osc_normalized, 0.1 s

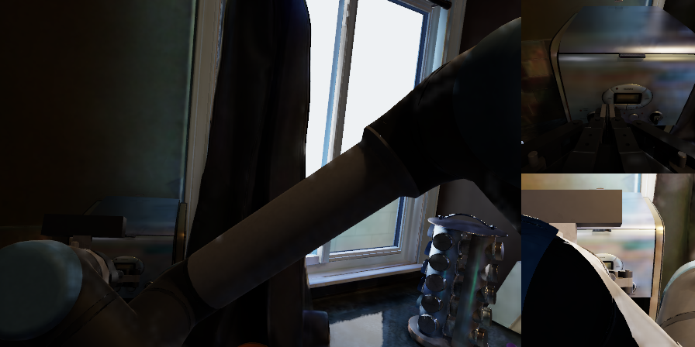R 576 -492 273, -23 -90 -37, -97 24 0, 1. Camera 593 74 510, -44 -89 -9, -90 44 9

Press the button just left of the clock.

[-0.002, -0.010, 0.000, 0.000, 0.000, 0.000, 1.00]
